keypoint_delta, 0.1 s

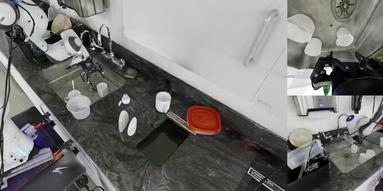R -286 783 900, 44 86 -28, 71 -13 69, 84. Camera 924, 1 71 70, 100 -1 0

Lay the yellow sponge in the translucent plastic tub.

R515475451459526549474518530
